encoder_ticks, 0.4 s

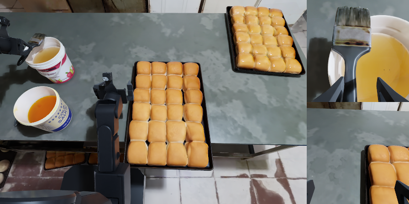R joints -2 5 -1 -120 -5 0 53, 442 -225 203, 93 1 -36, 2 -100 2, 99. L joints 44 -19 -21 81 28 9 -76, 617 216 222, 64 -12 -76, -16 -99 2, 39. Camera 78 -391 754, 45 2 -89, 3 -100 -1
2022,2109,2031,688,1990,2050,2652,99,2548,1830,1804,2970,2369,2153,1179,39

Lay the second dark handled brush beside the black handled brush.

2022,2109,2031,688,1990,2050,2652,99,2553,1821,1805,2965,2369,2156,1183,40
